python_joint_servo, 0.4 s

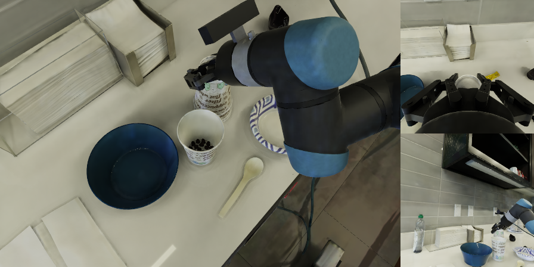R joints -196 -74 117 -177 -78 -11, 669 -3 127, 71 1 -70, 0 -100 -1, 53. Camera 391 230 548, 35 -28 -89, -64 -77 -2
arm.servo_j([-3.424, -1.298, 2.043, -3.085, -1.368, -0.200])
arm.gripper.move(0.053)

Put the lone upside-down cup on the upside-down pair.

arm.servo_j([-3.425, -1.289, 2.050, -3.094, -1.367, -0.201])
